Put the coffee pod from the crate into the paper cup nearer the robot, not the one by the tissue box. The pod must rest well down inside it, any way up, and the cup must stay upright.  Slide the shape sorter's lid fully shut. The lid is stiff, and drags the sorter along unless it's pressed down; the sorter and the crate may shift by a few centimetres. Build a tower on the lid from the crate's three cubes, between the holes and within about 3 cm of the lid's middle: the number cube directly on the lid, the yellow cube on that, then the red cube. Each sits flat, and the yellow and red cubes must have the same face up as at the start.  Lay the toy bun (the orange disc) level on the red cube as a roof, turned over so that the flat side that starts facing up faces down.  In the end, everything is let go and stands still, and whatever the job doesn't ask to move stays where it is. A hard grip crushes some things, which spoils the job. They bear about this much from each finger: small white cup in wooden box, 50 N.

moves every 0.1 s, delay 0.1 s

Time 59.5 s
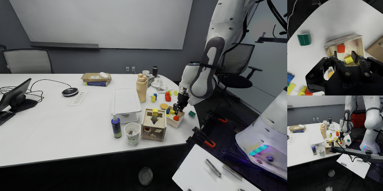C534 R567629389499600499418498442049e591462365

R499537506
R499533507
R499523508
R500515508
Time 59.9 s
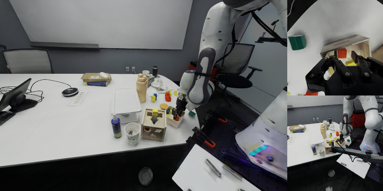C534 R567639389499600498418498442049e586470370

R500509507
R500505506
R501504506
R501504505
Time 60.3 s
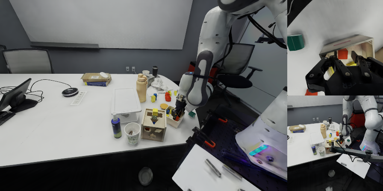C534 R567641390499600498419498442049e585473371

R501504504
R500503502
R500502501
hold
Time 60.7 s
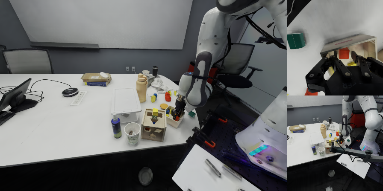C534 R567641391500600499419500441049e583473370

hold
hold
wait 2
R500499499500500500460
R500499499500500500460
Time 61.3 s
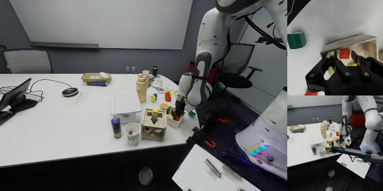C534 R567642391501600500419500441048e583474370

R500499499500500500460
R500499499500500500465
R500499499500500500471
R500499499500500500471
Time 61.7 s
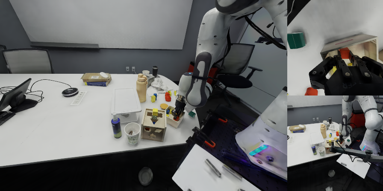C534 R567642391500600500419500441030e583473370

R500499499500500500471
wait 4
R501491497
R502483496
R502466496
R502450498
R498429496500504500490
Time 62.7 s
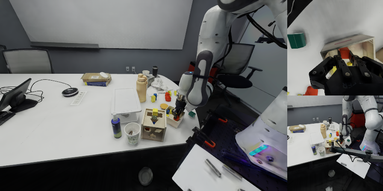C534 R567639391500600500419500441030e584470368

R496413492499508499490
R491402488499514499490
R490397484499518499490
R483399478499522499490
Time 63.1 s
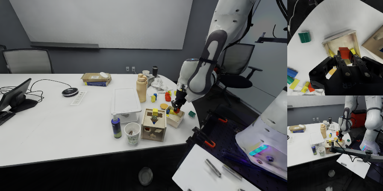C534 R563618390500600500414500449030e594454356

R477404473499525499490
R461422467500526499490
R448438462500527499490
R436462456500526499490
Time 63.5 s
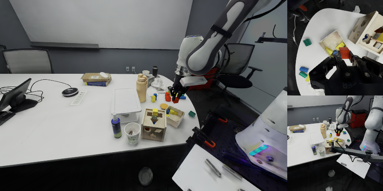C534 R552593384499600500404500472030e605439334

R430479454499525499490
R432495459498523499490
R436504465498521499490
R452516479498517498490
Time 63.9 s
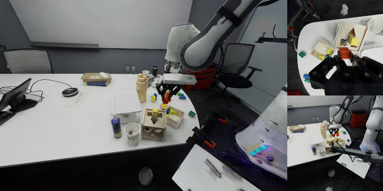C534 R532585369498600501400498498030e604438326

R466523489498514498490
R481521498498508497490
R488514504499504498490
R492507507
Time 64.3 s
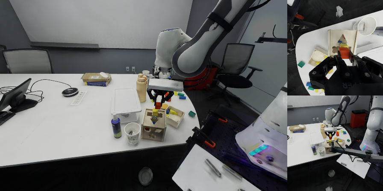C534 R523590362500600500401500511030e598440330

R493502507
R494500507
R495500506
R496501505
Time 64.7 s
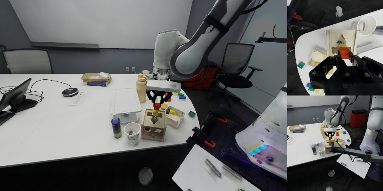C534 R522591363500600500401500512030e596441332

R498502503
R500502502
hold
hold
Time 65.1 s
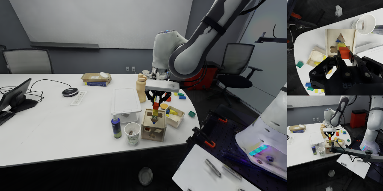C534 R521591364500600500401500512030e595442333

R502499500
R502498500
R502498500
R501498500
R501498500
hold
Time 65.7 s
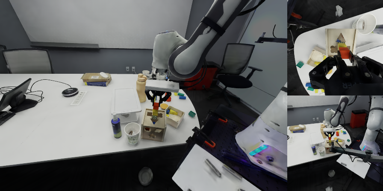C534 R521591364500600500401500512030e595442333

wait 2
R501503500
R501507500
R501512501500501500490
R501516501
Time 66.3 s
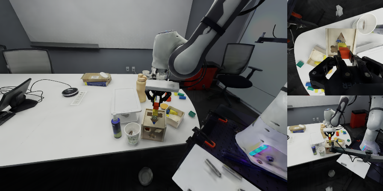C534 R521591364501600500401501512030e595442333

R500515501
R498512501
R496509501
R495506501
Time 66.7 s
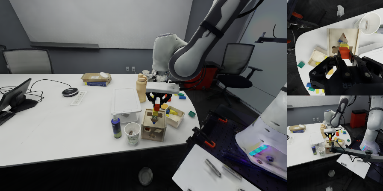C534 R523594364502600500401502512030e594443335

R496505501
R497503500
R498502500
R498501499
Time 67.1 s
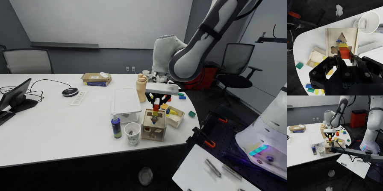C534 R522595365501600500401501513030e593444336

hold
hold
hold
hold
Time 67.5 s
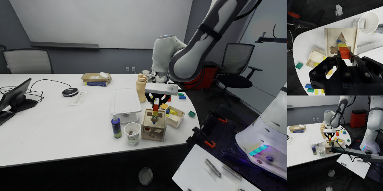C534 R521595365500600500401500513030e593444335

hold
R501501499500500500520
R501501499500500500520
R501501499500500500520
R501500500500500500512
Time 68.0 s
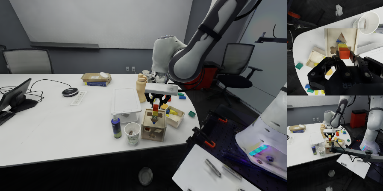C534 R521596364500600500401500513043e592444336

R500498501
R500497501
R500497501
R500497501
R500497501
R501497501
R501497501
R501497500
R503490499
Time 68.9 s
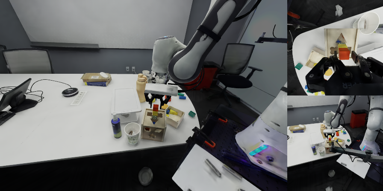C534 R521596365500600500401500513049e592444336

R506482498
R509471504498500500539
R514462510496500499539
R521469532492499500536
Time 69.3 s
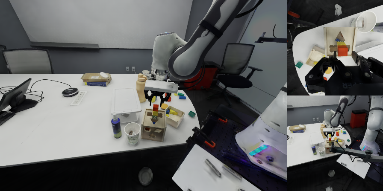C534 R521591366500600500401499514058e595442334

R525479553489498500526
R529491568486497501516
R530500575484497502506
R528508575482497502500
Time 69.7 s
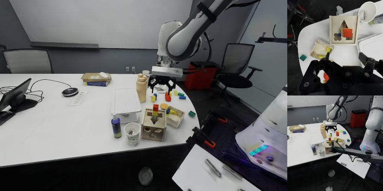C534 R529583382500600493401500513088e601441335

R524514574481497502500
R519523572481497503500
R516529572480497504500
R515537571480497504500
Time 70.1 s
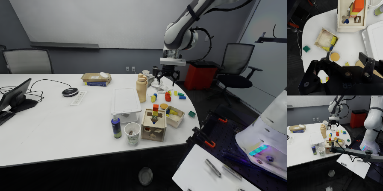C534 R541584406500598479401502512088e601446348

R514543571480497504500
R512553566481497505500
R509562562481498505500
R501576540484498505500
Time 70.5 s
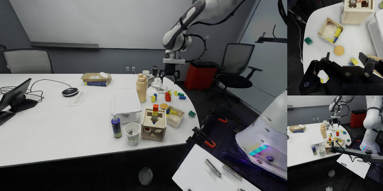C534 R550593427500594465401504510088e599460366

R494586520487499505500
R488585498491499505500
R486578484494499505500
R486560482496499505500
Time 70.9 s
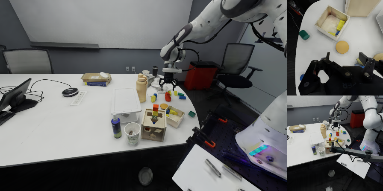C534 R553615433500589455400504509088e596478380

R488545482498500505500
R489526488498500504500
R490514493498500504500
R492508496498501504500
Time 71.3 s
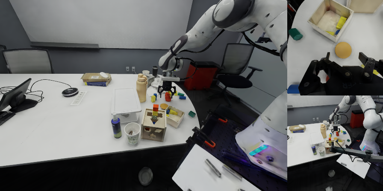C534 R552628429500589454400504508088e594486383

R492506497499501504500
R493506496498501504500
R493507496498501504500
R494507496499500504500
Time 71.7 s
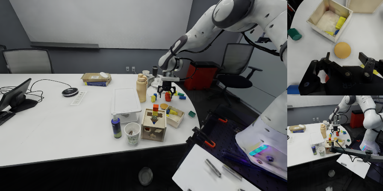C534 R551628429499589454400503508088e594486383

R496506497
R498504499
R498502499
hold
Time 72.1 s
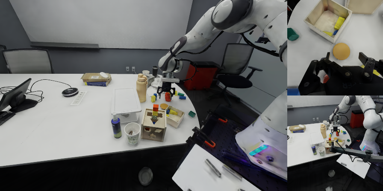C534 R550630428497588453400501508088e593487384

hold
hold
hold
hold
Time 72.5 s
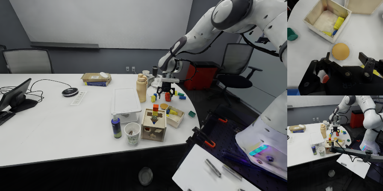C534 R549630428496588453400500508088e594487384

hold
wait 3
R501508497
R501517495
R501528491
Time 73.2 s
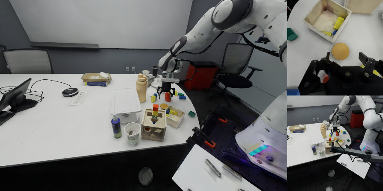C534 R549630428496588453400500508088e594488384

R501538488
R501538488
R500535489
R499528492
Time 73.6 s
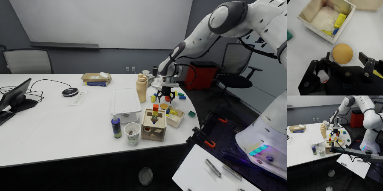C534 R550639425496588453400500508088e593492385

R498523495
R497515498
R497509500
R498505501
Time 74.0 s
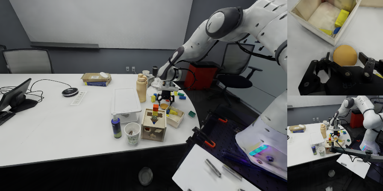C534 R550645423496588453400500508088e592496386

R498503501
R499503501
R500502500
R501502500
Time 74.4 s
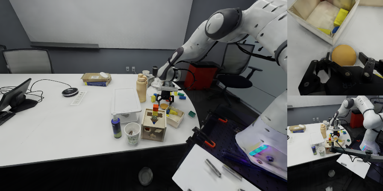C534 R549646423496588453400499508088e592497386

R502501501
R503501501
R502500501
hold
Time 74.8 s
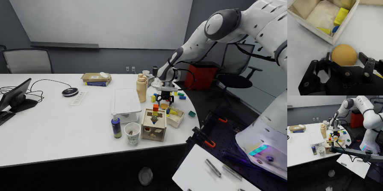C534 R549646423496588453400500508088e591497386

hold
hold
hold
R500499499499500500460
R500499499499500500460
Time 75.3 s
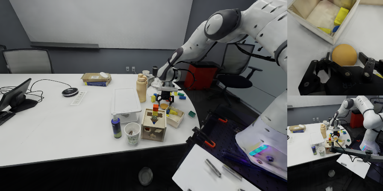C534 R549646423496588453400500508087e591497386

R500499499499500500460
R500500499499500500460
R501500498499500500460
R501500499499500500460
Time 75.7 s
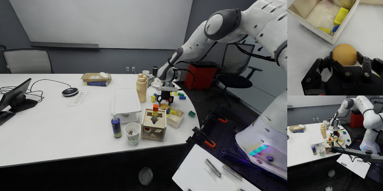C534 R549646424496588453400500508072e591497386

R501500499499500500460
hold
hold
hold
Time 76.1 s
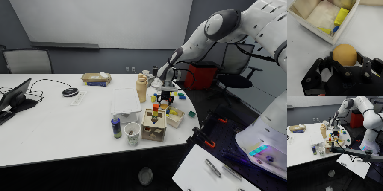C534 R550646423496588453400500508072e591497386

hold
R501492499
R502484499
R503466502
R503449505
R502427503500502500490
R502413499501503500490
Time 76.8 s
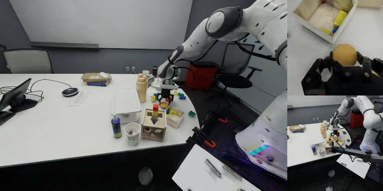C534 R549640425496588452400500508072e592493385

R501405487501506499490
R500403476500508498490
R500404468500510498490
R498406463500511498490
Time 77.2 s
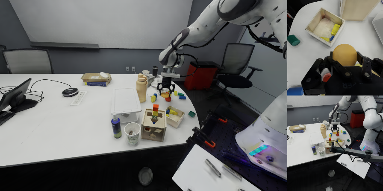C534 R547616426493588452401498512072e595477379

R494412454501512497490
R491418447501512497490
R484437434501513497490
R479453424501513497490
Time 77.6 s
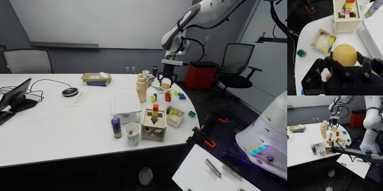C534 R542591417487587453403498522072e598460367

R477477417502513497490
R476494415503513497490
R480505422504512497490
R485508430504511497490
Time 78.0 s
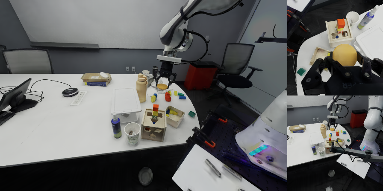C534 R531584395483586452405499533072e599449354

R492505447504509497490
R496502461504508497490
R502498479504506498490
R505496490504505498490
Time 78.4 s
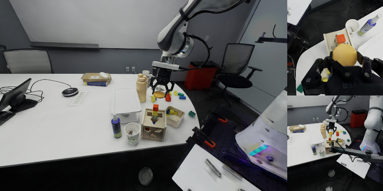C534 R525587378481586453408500538072e597446347

R506495497504504499490
R506495499504503499490
R506495499504503499490
R506495498504503499490
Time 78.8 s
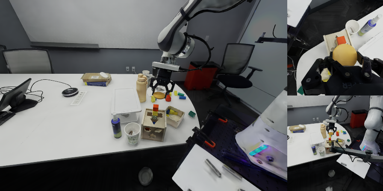C534 R525587377480587454408500540072e598446346

R505495497503502499490
R503496497
R502497498
R501500500
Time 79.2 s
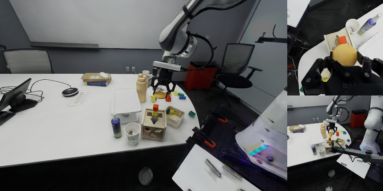C534 R527586376480588457409500541072e599444344

hold
R499502502
R499502502
R498502501
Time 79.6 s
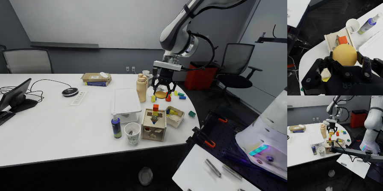C534 R527585376480588458409500542072e600444343

R498502501
R498502501
R498502501
R498502501
R494503493
R490504485
R485506475
R481507468
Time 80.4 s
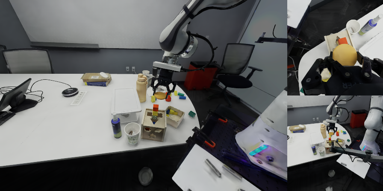C534 R526586374480588457409500541072e599444343

R483511467
R486513469
R493515479
R498515489
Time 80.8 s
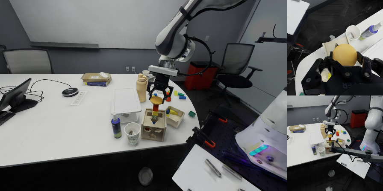C534 R520589365481588457408500540072e596445342

R501511496
R501507498
R501503499
hold
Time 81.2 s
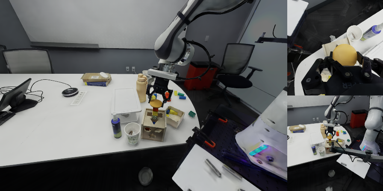C534 R520592363481588457409500541072e595446343

hold
hold
hold
R501501498
R501501498
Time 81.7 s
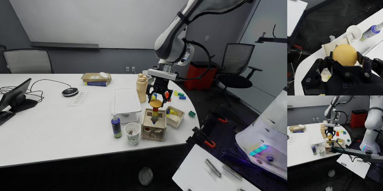C534 R520592363480588457409500542072e595446343

R502501499
R503501499
R503501499
R503501499
